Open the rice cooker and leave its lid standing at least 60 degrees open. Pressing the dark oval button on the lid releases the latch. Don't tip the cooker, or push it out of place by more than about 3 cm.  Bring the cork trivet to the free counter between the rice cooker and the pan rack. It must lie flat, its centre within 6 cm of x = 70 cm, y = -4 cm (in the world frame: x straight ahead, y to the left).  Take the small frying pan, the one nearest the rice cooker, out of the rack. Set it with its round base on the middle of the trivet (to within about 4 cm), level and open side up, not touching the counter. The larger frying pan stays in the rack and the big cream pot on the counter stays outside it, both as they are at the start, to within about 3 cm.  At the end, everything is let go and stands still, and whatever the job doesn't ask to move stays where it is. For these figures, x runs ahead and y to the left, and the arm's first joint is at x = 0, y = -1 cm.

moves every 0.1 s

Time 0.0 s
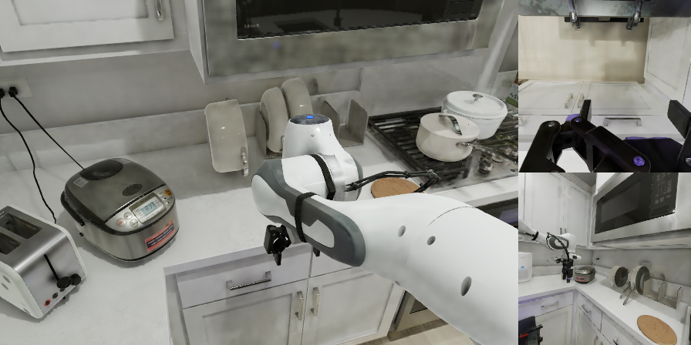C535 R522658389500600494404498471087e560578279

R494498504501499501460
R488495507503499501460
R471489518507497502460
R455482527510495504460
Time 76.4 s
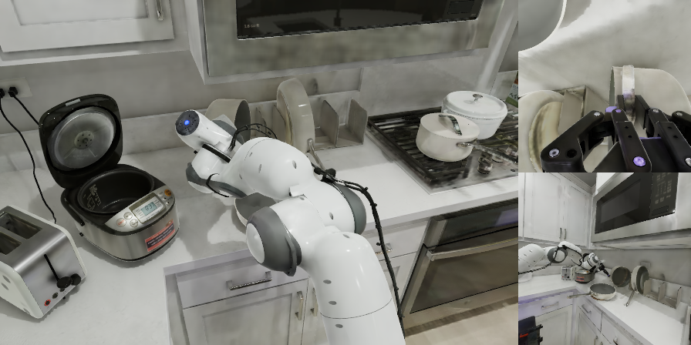C535 R472665511520573566403507521015e521607366

R498501503500498501485
R498501503500498501485
R498501503
R498501503
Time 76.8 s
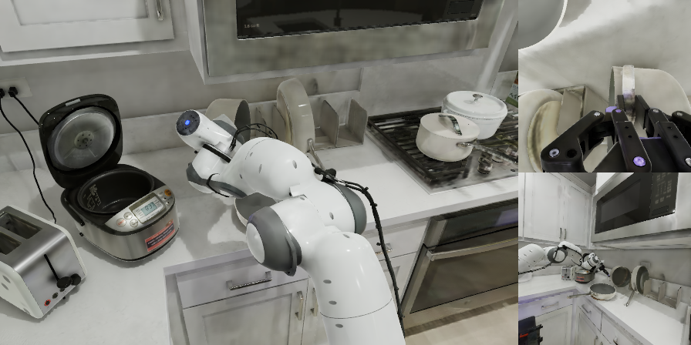C535 R473665512519573566402507520015e521607367

R498501502
R498501501
R498500500
R498500500
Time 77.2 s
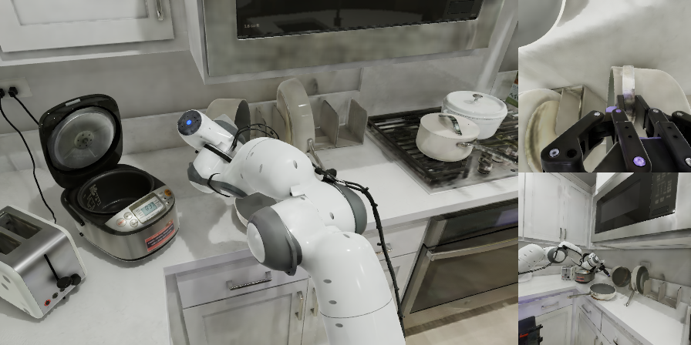C535 R472665512518573566402507519015e521607367

hold
hold
R500501499500499501490
R502502499501498500490
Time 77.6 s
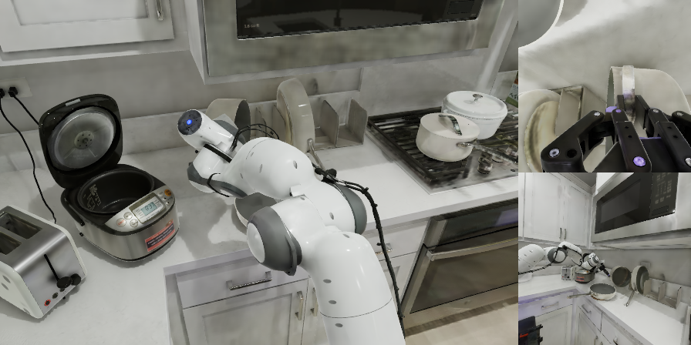C535 R472665512517573566402506519015e522607367

R506504498502495500490
R510506497503493500490
R516508494504491499490
R521509491504490498490
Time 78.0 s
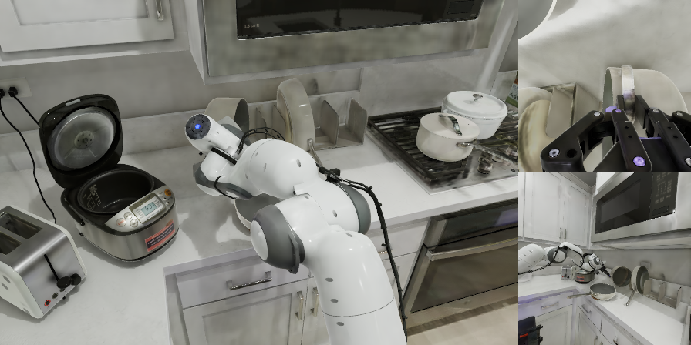C535 R472667515511571570401503512015e524607367

R524509487504489497490
R526509485504489497490
R526509483504489497490
R526510483504489497490
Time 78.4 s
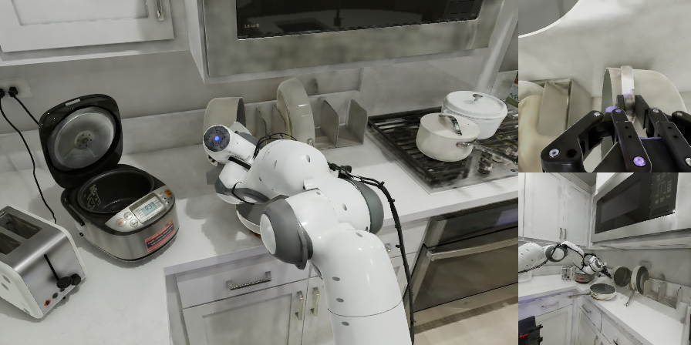C535 R477670516502566575400503500015e528604367

R526510483503489497490
R525510484503489498490
R524510484503490498490
R523511485503490498490
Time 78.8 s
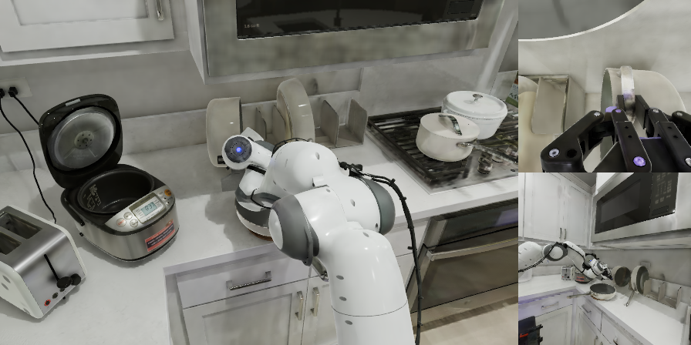C535 R481672516494562578401504489015e532603367

R521510486503490498490
R520510487503491498490
R516509487502493498490
R513508488501495498490
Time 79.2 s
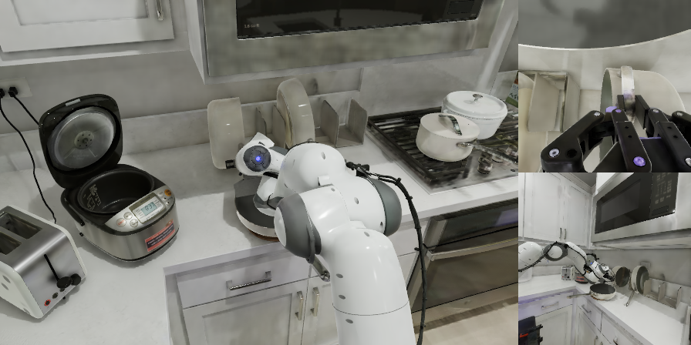C535 R486674515485558580403505478015e534603368

R509506489
R507505489
R505504489
R505504489
R505504489
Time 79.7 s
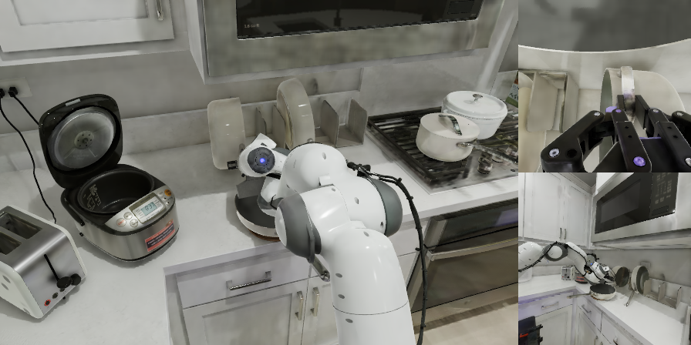C535 R487674515483558580403505476015e535604369

R505504489
R505503489
R505502490
R505501492
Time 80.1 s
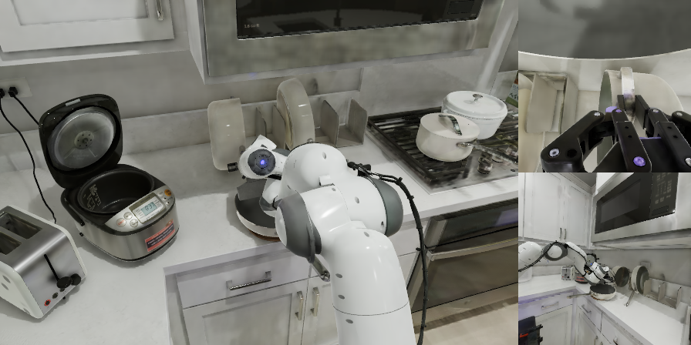C535 R487675514483558580403506475015e535603368

R505500494
R504499497
R502500499
hold
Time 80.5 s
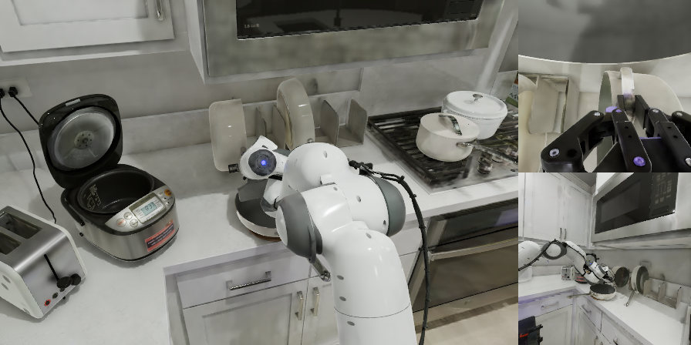C535 R488675512484559579403506476015e535601367

R501500502
R500500502
R500500502
R500500503
R501500503
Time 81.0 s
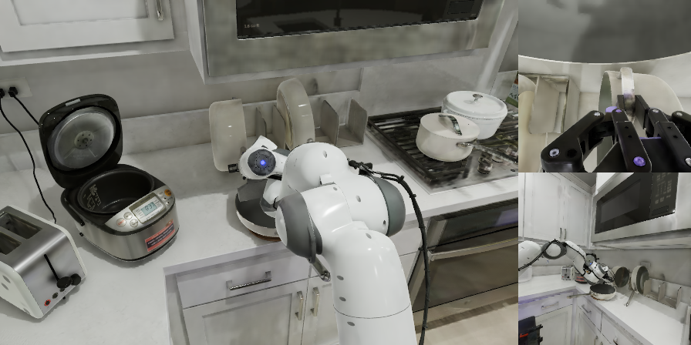C535 R488675512484559579403506476015e535601367

R501500503
R501500503
R501500503
R501500503500501500525
R501500503500501500525
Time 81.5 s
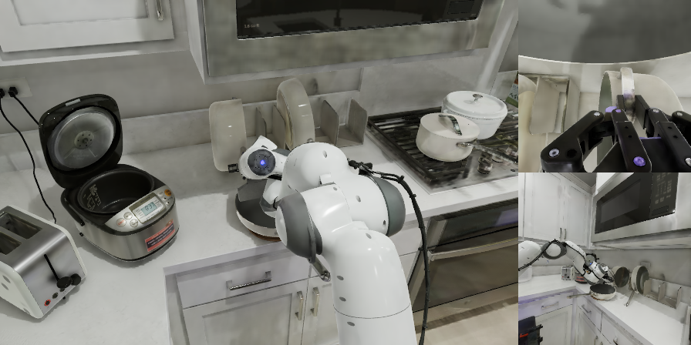C535 R488676512485559579403506477020e535601367

R501500503500500500524
R497498502501498500514
R495497501501498500505
R494497501
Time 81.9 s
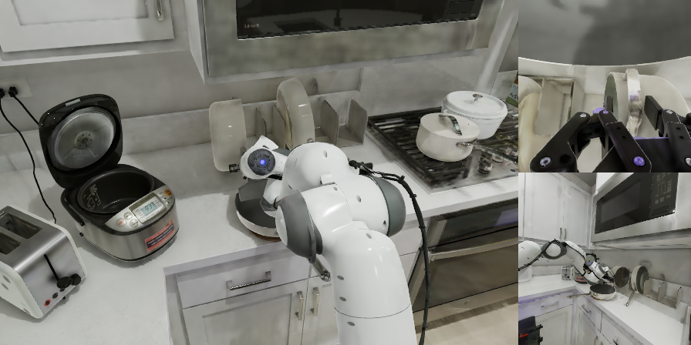C535 R489676512486559579402506479040e535601367

R494498501
R494499500
R495500500
R497501500
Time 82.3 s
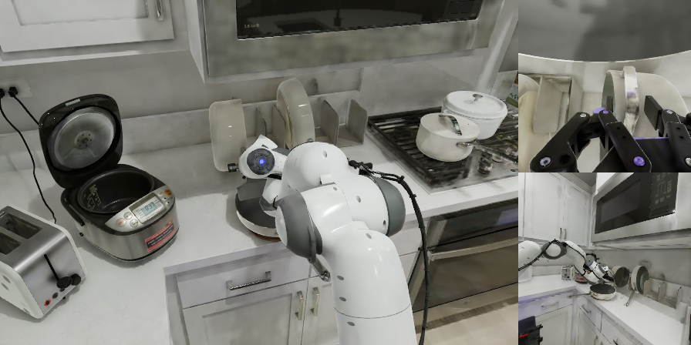C535 R488675512486559579403506478040e535601367

R498501500
hold
R500499497
R501496494
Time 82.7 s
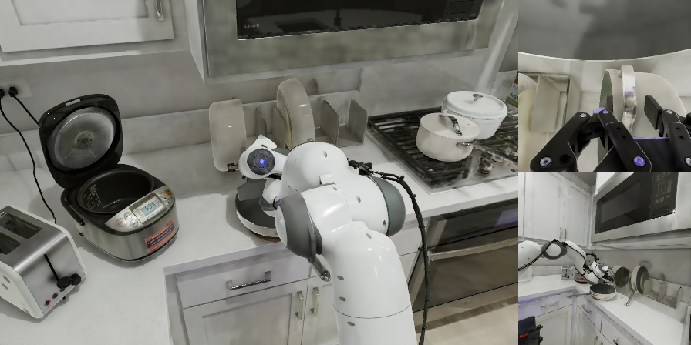C535 R488675512485559579403506477040e535601366

R504487484
R507479474
R512469461496501500540
R517461449493501500540
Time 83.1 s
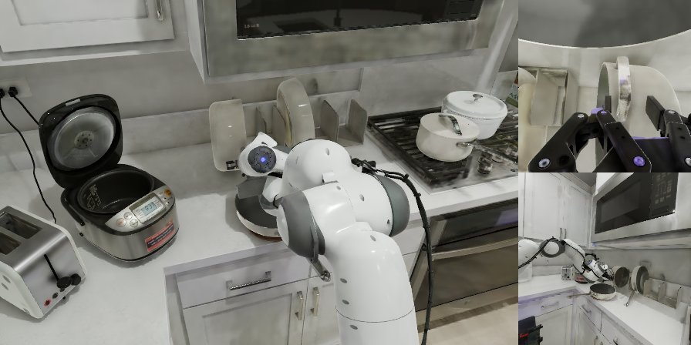C535 R487669509483558579403504476048e536597363

R522456439488501499540
R526455431484501497534
R525460429483500495525
R523467429484499494515
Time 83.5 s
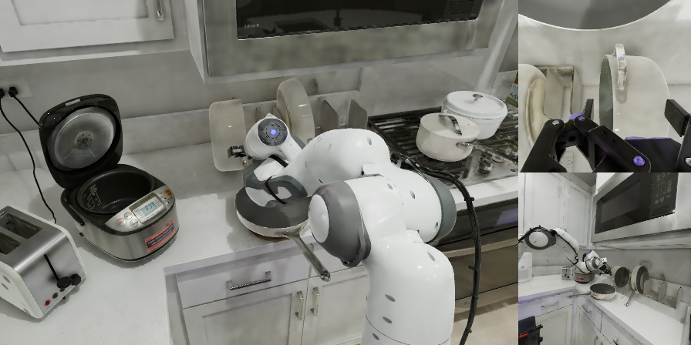C535 R492653497482566572403499476084e546586350

R519480440487499494506
R516490452489500495500
R514500466492501496500
R511505477495501497500
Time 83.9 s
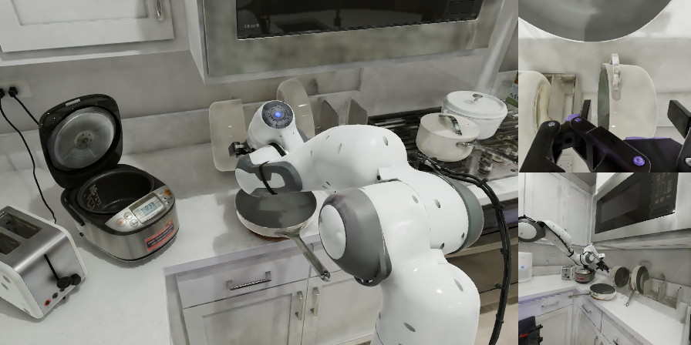C535 R494647487482572567403500475087e547580339

R510507483496501497500
R509507487497501498500
R508504488497501498500
R507502489498502498500
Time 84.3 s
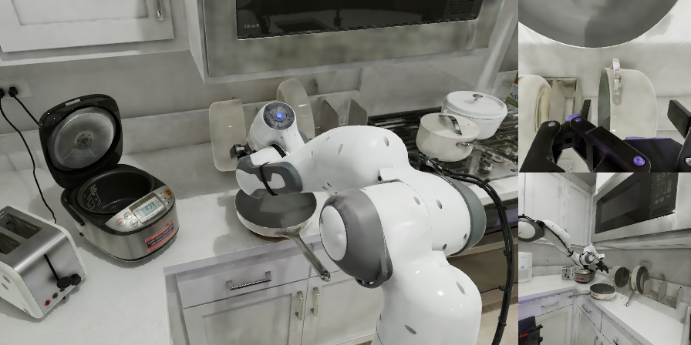C535 R495649486483574566403500474087e547579338

R506501490498501498500
R504500492
R503499495
R501500498
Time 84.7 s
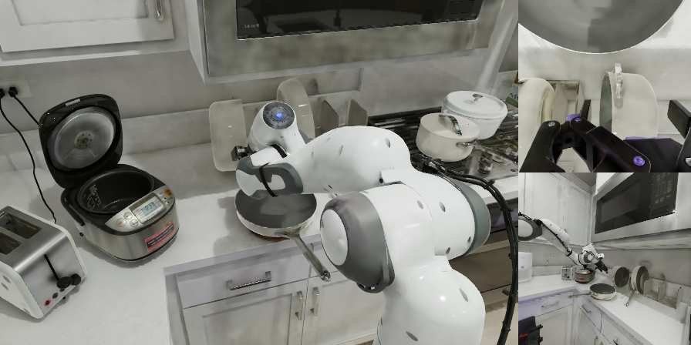C535 R496649483485575565403502475087e547578336

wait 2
R499501502
R499500502
R499500502
R499500502
R499500502
R499500502
R499500502
R499500502
R499500502
R499500502
R499500502
R499500502
R499500502
R499499502
R499499502
R499498502
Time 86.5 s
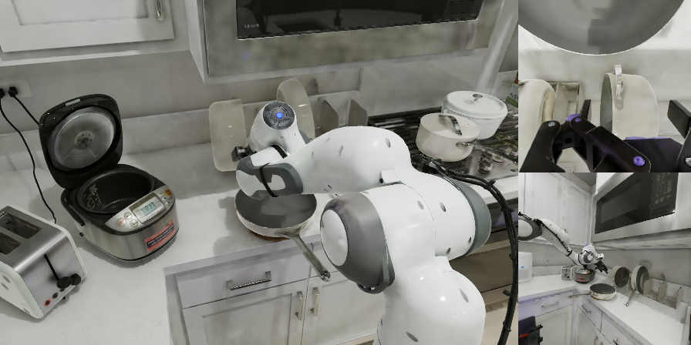C535 R497649483485575564403501475087e547578336

R499499501
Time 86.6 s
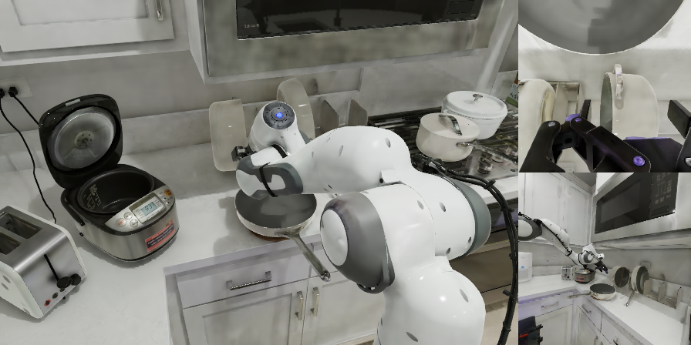C535 R497649483485575564403501475087e547578336

done
